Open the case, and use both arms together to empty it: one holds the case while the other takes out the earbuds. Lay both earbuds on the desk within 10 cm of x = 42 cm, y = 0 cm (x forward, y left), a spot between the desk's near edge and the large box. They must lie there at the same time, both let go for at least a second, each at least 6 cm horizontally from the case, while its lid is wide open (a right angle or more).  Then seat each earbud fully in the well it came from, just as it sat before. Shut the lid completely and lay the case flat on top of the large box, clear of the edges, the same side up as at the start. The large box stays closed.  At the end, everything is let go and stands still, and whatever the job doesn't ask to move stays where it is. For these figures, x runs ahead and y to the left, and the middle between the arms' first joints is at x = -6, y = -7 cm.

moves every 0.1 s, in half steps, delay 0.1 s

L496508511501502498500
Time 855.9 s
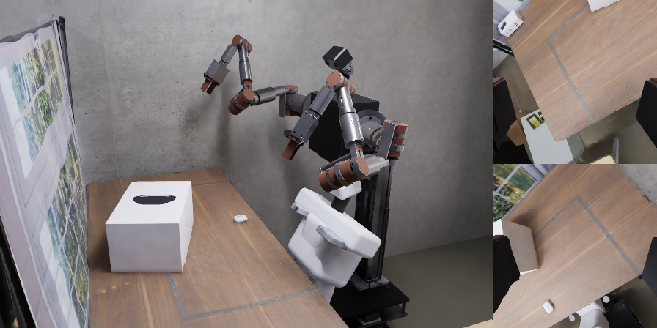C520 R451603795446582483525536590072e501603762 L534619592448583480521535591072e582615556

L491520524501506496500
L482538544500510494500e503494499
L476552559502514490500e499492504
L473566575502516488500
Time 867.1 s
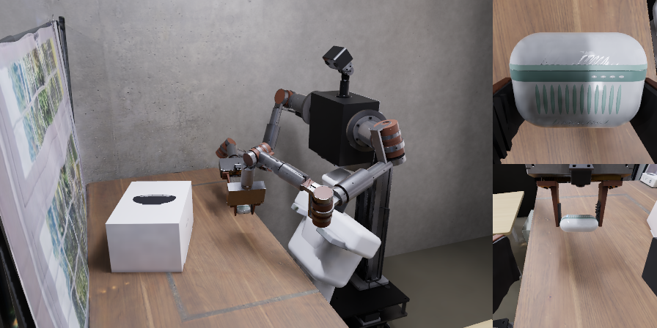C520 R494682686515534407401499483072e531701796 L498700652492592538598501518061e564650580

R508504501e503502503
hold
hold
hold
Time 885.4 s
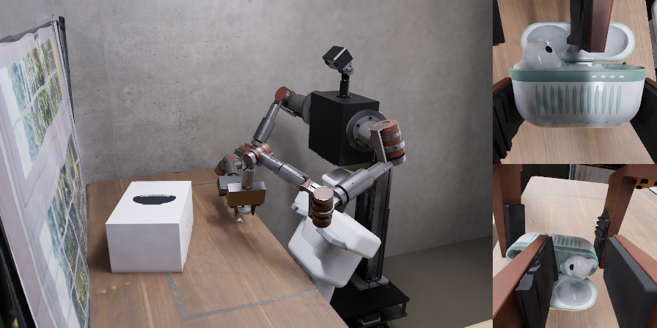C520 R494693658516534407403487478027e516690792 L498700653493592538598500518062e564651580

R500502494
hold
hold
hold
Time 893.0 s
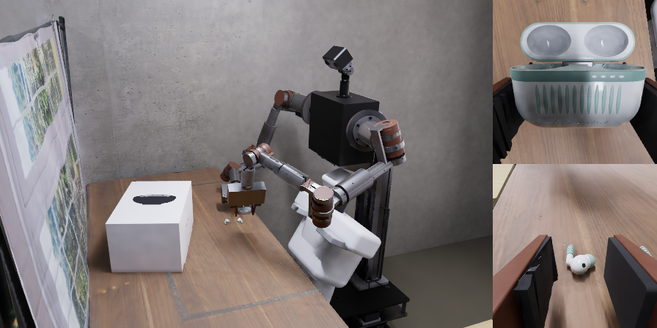C520 R493720695511540409401494485028e525706827 L499700653493592538598500518062e564651580

hold
R499504491
R499510485499502502500
R500512483
R502514484
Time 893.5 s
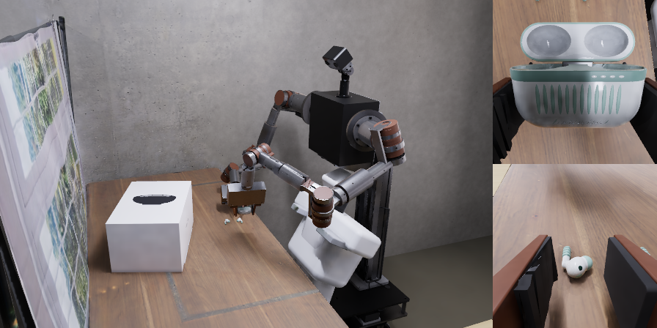C520 R493721694510540409401493486028e525706825 L499700653493592538598500518062e564651580

R500510487
R502508490
R501506492
R501506492
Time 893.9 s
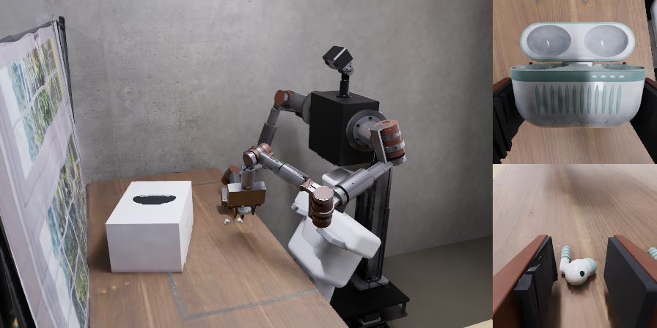C520 R493724691510540409401493486028e526706823 L499700653493592538598500518062e564651580

R501502496
hold
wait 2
R500502500500500500495
R500502500500500500495
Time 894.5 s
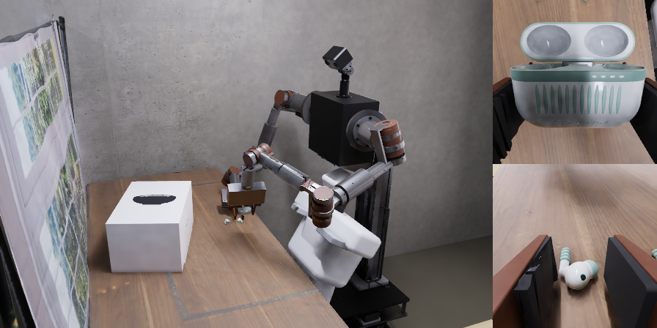C520 R493724691510540409401493486026e526706822 L499700653493592538598500518062e564651580

R500500500500500500492
R500500500500500500492
R500500500500500500492
R500500500500500500492
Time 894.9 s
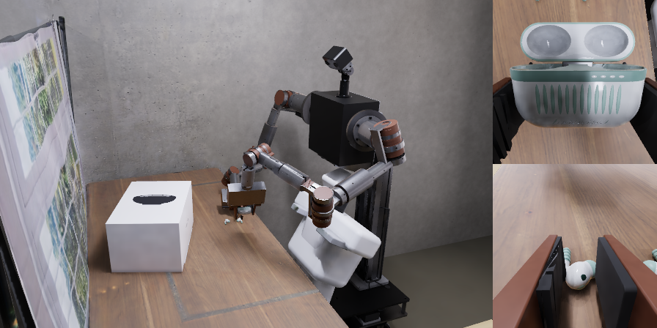C520 R493724691510540409401493486016e526706822 L499700653493592538598500518062e564651580

R500500500500500500493
R500500500500500500495
R500500500500500500495
R499488502502500501506
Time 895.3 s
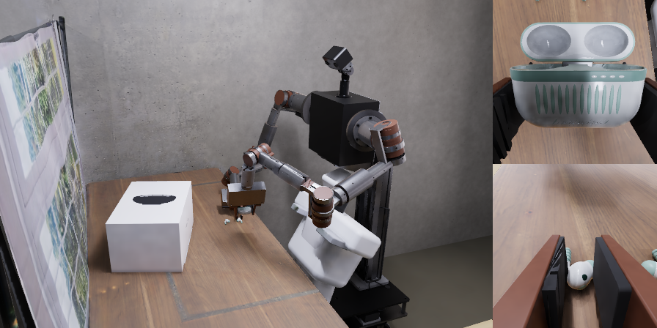C520 R493724691510540409401493486015e526706822 L499700653493592538598500518062e564651580

R497476503
R502456490503500492500
R508440477505500487500
R509424457513500477500
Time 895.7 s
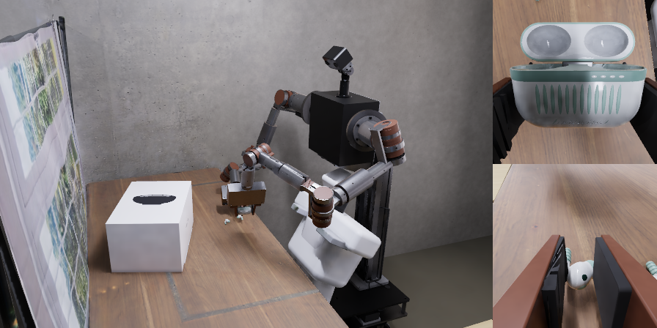C520 R494718690512542410401498486015e523704820 L499700653493592538598500518062e564651580

R512418443517502466500
R511408436516502468500
R509410440516500468500
R510422442512500472500
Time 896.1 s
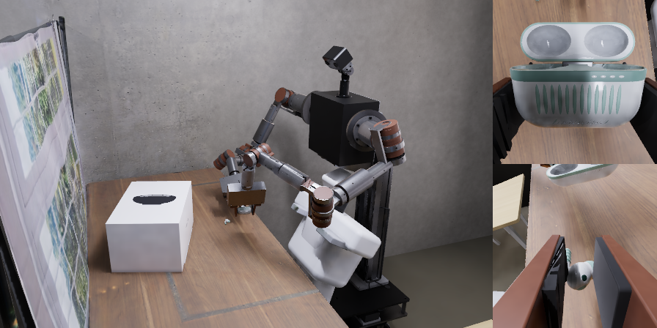C520 R497701678522549416404524489015e515695804 L499700653493592538598500518062e564651580

R510438448510502478500
R511466453507500486500
R509488457
R506500470
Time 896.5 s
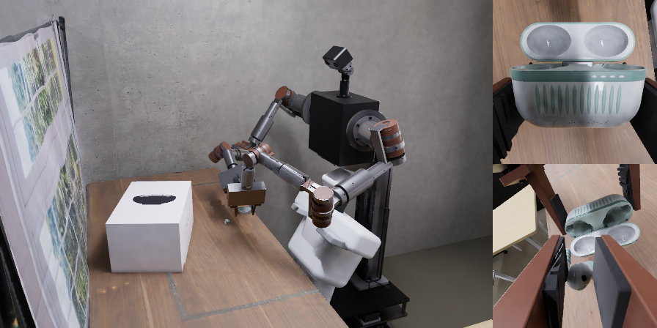C520 R499691668529551419408539491015e510686790 L499700653493592538598500518062e564651580

R504502482
R502502490
R501500496
hold
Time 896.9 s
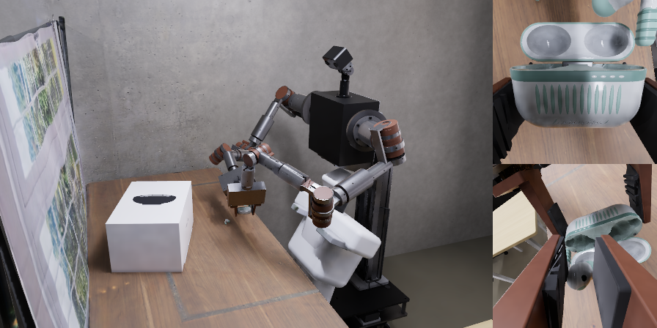C520 R500692664529551419408539491015e511684787 L499700653493592538598500518062e564651580

hold
R501500498
R499500496502502501500
R501504492
R502504490
R502504488
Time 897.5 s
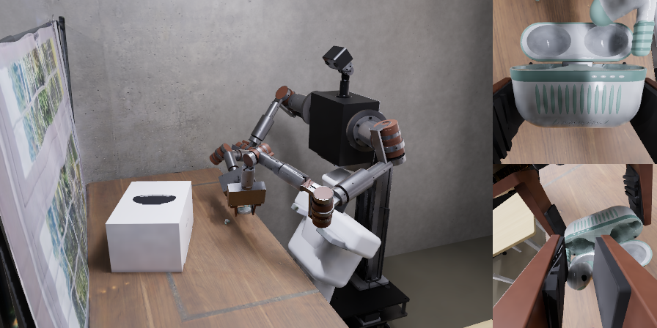C520 R500692663529552419408539492015e512684786 L499700653493592538598500518062e564651580

R502504488
R503504486
R503504486
R504500489496502501500e498502506
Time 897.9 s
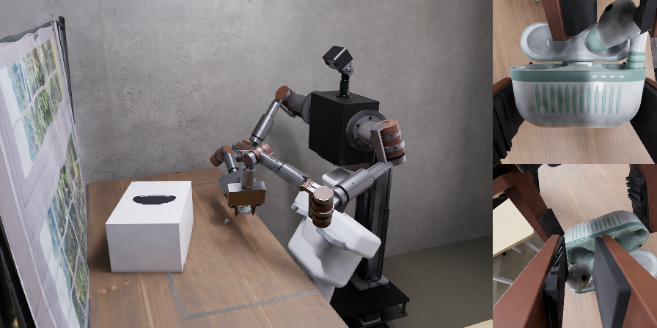C520 R500693660528552419408539492015e512683785 L499700653493592538598500518062e564651580

R503500491492504499500e502512513
R502504494488506498500
R501502496484508498500
R504508499486506497500
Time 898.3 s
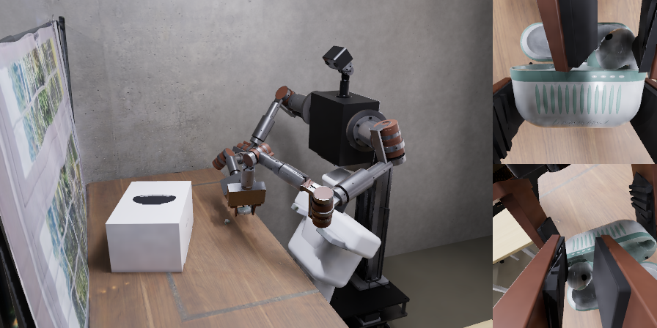C520 R501693658525546415408538493015e514685786 L498700652493592538598500518062e564650580

R503506497486506497500
R501504496488506498500
R503504499490504498500
Re500506511
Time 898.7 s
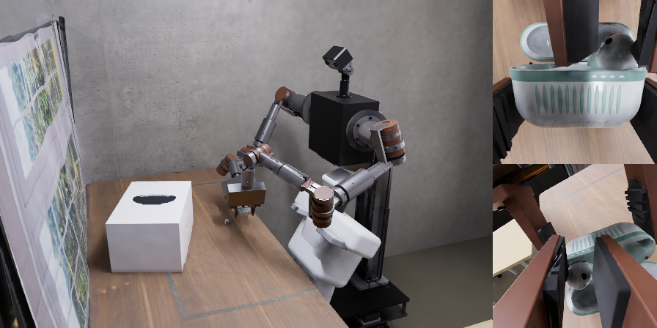C520 R501694658522536409408538493014e519691789 L498701652493592538598500518062e564650580

Re493500508
hold
hold
hold
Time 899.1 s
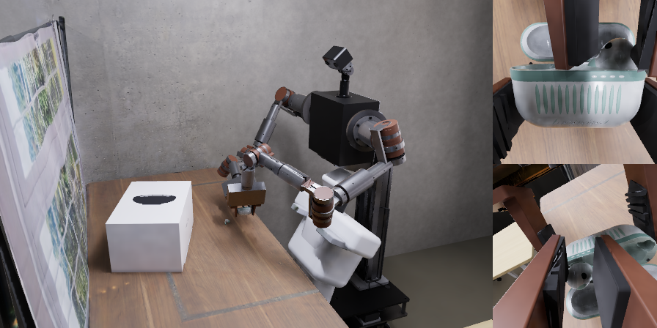C520 R501694658521535409408538493014e519691790 L498701652493592538598500518062e564650580

R500500500500500500514
R500500500500500500506
hold
hold
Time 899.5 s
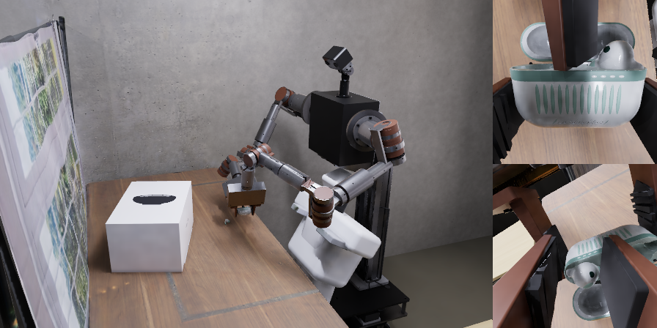C520 R501693658522534409408539493022e519691790 L498701652493592538598500519062e564650580

hold
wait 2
R497500509
R493500519
R492496529
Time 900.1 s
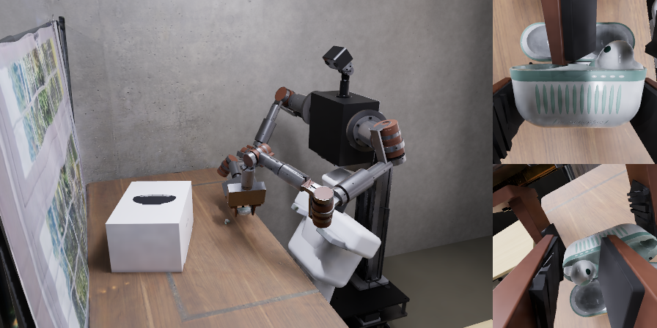C520 R501693659522535409408538493021e519692791 L498700652493592538598500519062e564650580

R493492531
R496494524
R496498518
R499500508
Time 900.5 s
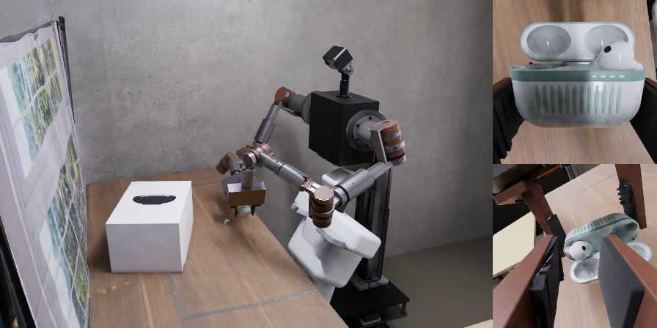C520 R500692664522535409408538493021e518693795 L498700652493592538598500519062e564650580

hold
hold
hold
R493506508501500503500
R488510515501498504500
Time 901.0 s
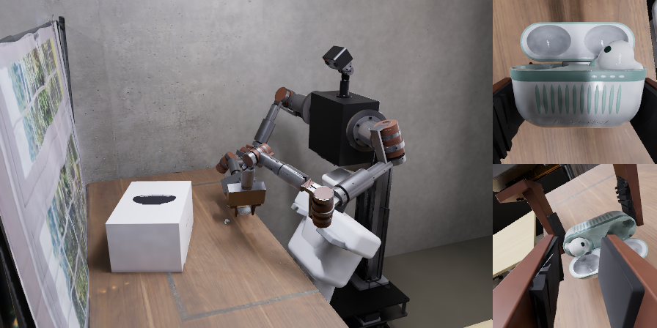C520 R499692665521535409408538493021e517694796 L498700652493592538598500519062e564650580

R478522530500496511500
R467536545499494515500
R455548558500494517500
R448558568501494520500
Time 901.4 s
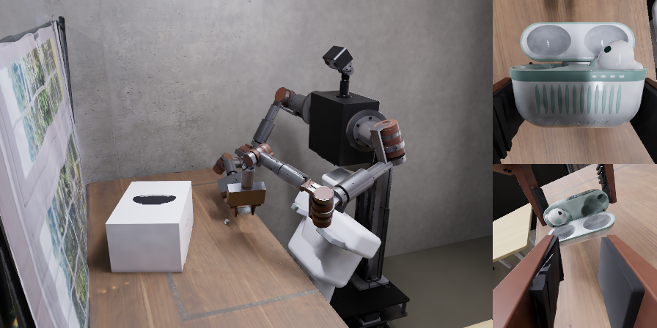C520 R494698673522536409405529489021e515695803 L498700652493592538598500519062e564650580

R446560572501492522500
R446558572499492521500
R451552565500494517504
R458546557501494515500
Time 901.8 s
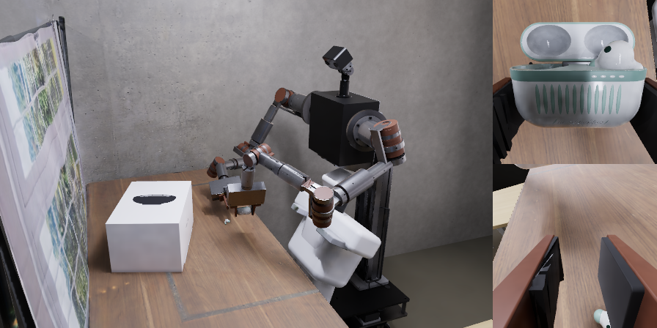C520 R483710687521539411402513483022e512697813 L498700652493592538598500519062e564650580

R474540531498496510500
R488538509498498506500
R498528499
R501520496
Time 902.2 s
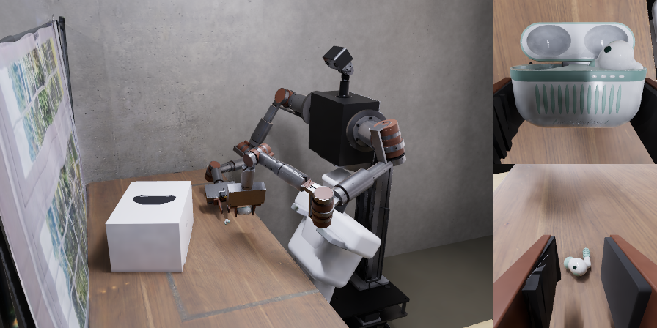C520 R478718693521541411402506480024e511698818 L498700652493592538598500519062e564650580

R503508497
hold
hold
hold
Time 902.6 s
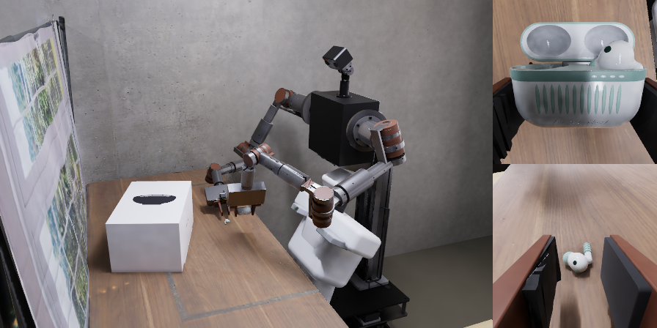C520 R478720693521541411402506480024e512698817 L498700652493592538598500519062e564650580

hold
R500504494
R503510486502498501500
R505510485
R506508483
R503508486
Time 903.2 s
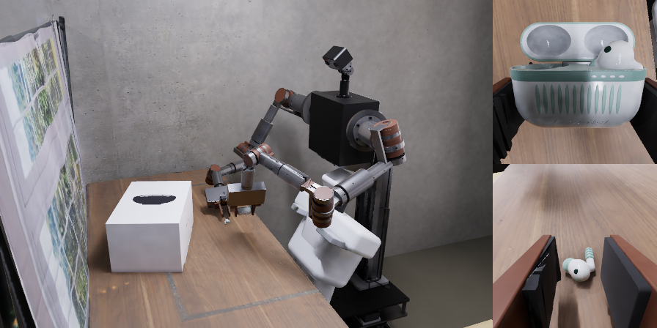C520 R479721690522541411402507479024e512698815 L498700652493592538598500519062e564650580

R503506491
R503506492
R503506492
R501502496
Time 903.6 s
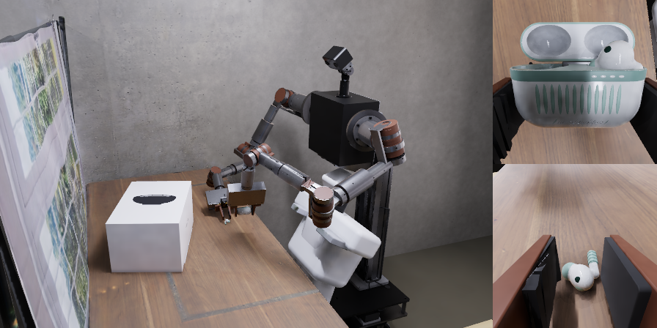C520 R480723688522541411402507479024e513698813 L498700652493592538598500519062e564650580

hold
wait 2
R500500500500500500495
R500500500500500500495
R500500500500500500492
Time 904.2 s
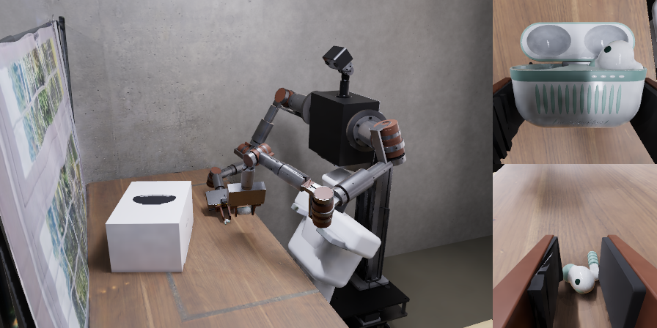C520 R480723688522541411402507479021e513698812 L498700652493592538598500519062e564650580

R500500500500500500492
R500500500500500500493
R500500500500500500494
R500500500500500500494
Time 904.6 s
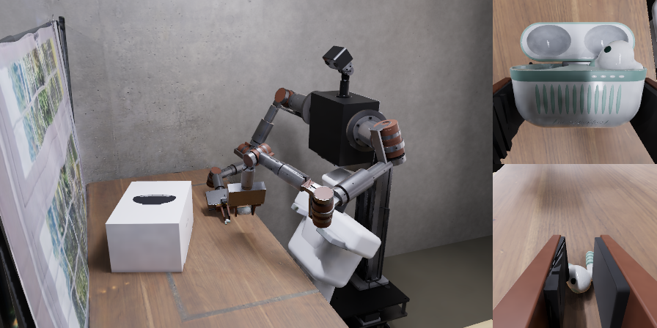C520 R480723688522541411402507479014e513698812 L498700652493592538598500519062e564650580

R500500500500500500495
R500500500500500500506
R499490502
R497478503
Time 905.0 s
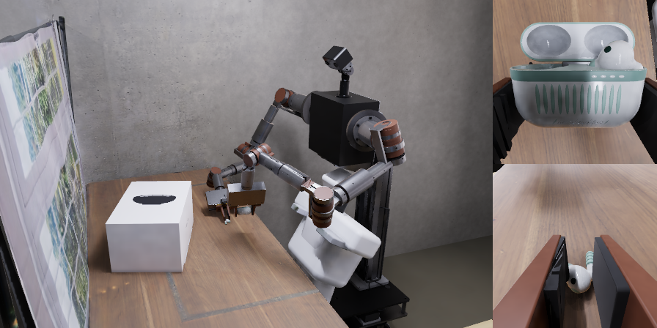C520 R480723688522541411402507479014e513697812 L498700652493592538598500519062e564650580

R503456492501500509500
R511440481503500516500
R528424459502496529500
R539416444503494537500
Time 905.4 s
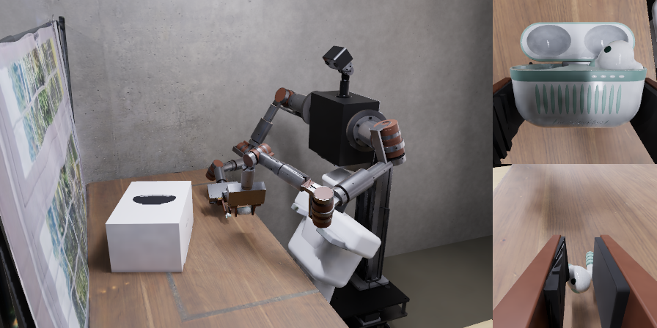C520 R482713685518544412402499479014e510696812 L498700652493592538598500519062e564650580

R543412439503494539500
R540416442505494540500
R536430447505496534500
R530440451502496529500
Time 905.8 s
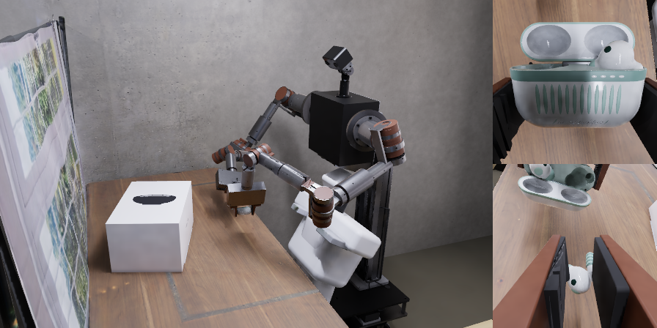C520 R490696673508551414407472475014e507690804 L498700652493592538598500519062e564650580

R520466456500498517500
R511490459500500506500
R507502469
R506502479
